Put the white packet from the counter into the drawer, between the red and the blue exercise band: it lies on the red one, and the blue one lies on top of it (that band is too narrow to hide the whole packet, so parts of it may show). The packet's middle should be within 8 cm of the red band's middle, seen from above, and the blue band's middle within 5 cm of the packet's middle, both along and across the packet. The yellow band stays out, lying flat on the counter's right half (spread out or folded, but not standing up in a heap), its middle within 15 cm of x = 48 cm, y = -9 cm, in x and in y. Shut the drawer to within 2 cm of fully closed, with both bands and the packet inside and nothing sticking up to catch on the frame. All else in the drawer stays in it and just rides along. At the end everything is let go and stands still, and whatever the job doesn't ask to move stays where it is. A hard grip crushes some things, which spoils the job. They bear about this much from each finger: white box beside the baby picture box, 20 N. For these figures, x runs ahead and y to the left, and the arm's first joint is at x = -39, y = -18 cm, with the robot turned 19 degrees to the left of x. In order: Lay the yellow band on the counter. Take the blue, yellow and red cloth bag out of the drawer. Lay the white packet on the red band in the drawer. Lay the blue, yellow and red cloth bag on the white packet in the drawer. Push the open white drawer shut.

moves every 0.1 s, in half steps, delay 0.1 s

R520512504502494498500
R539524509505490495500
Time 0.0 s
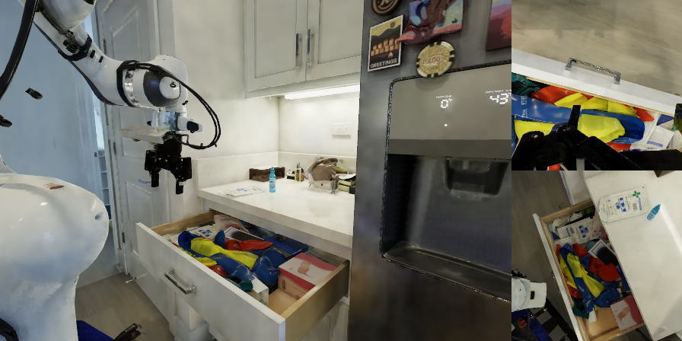C510 R438548419489599504411488544087e422448303

R565538512508484493492
R582548516510480492492
R588552517510476490494
R590554518512476490495
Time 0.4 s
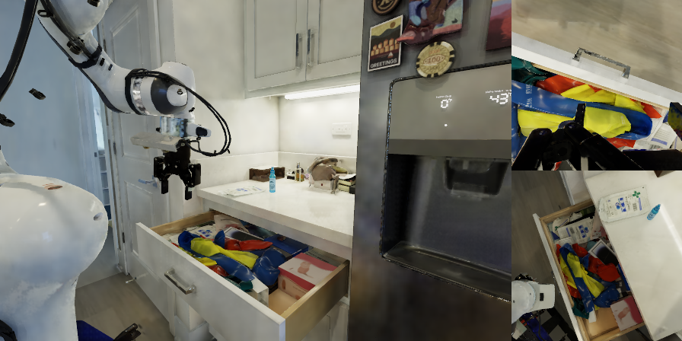C510 R447554421491599508407489536079e424448306

R590552520512474490494
R590552520512474490500
R566538515508480492500
R566538515508480492495
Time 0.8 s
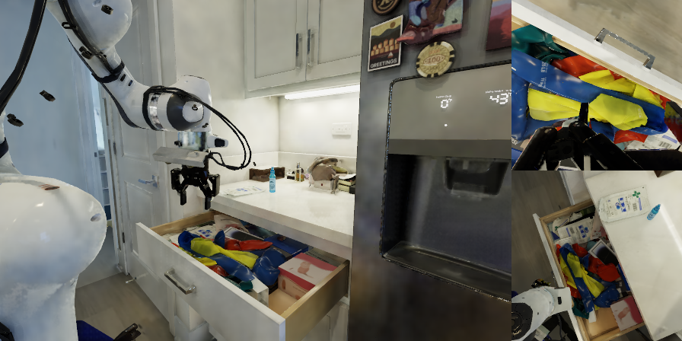C510 R459561423494599512404491525074e427447312

R570540518510478490495
R582544518511476488500
R567536513508482492500
R571540514508482492494
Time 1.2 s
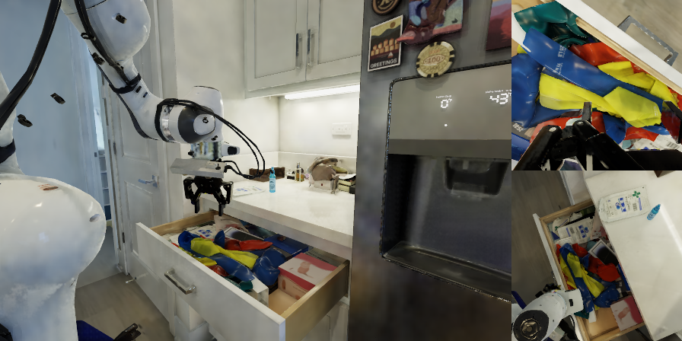C510 R469567425496599516401494516068e430447317

R574540516510480490494
R584544521512476490500
R566536517510482492500
R567538519510482494495
